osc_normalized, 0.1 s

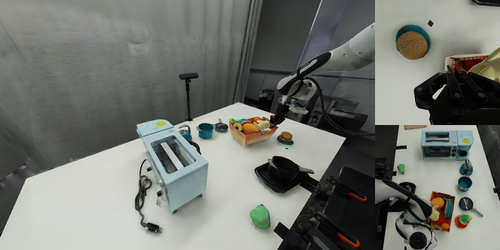R 552 -356 100, 6 28 -96, 28 92 29, 8. Camera 284 561 587, 70 -50 -51, -59 -81 -2

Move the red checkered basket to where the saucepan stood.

[0.000, 0.000, -0.018, 0.003, 0.001, -0.004, 0.99]
